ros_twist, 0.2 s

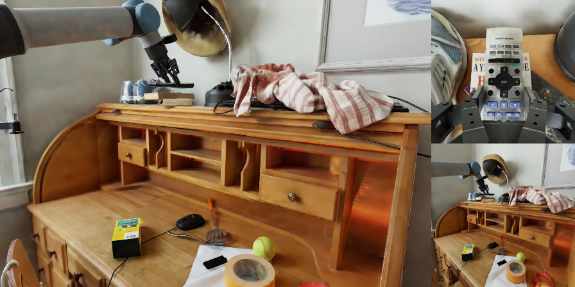R 835 104 516, 54 -5 -84, -8 -100 0, 47. Camera 153 -654 442, 78 61 -17, 62 -79 1

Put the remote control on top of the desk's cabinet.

twist: {linear: {x: -0.001, y: 0.000, z: -0.008}, angular: {x: 0.00, y: 0.00, z: 0.00}}
gripper: {position: 0.006}
